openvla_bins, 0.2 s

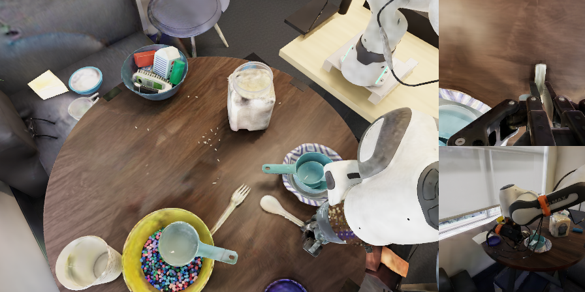R 190 173 597, -13 36 92, -59 72 -36, 10. Camera 626, -1 -46 -89

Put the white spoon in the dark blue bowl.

128 128 128 128 128 128 10
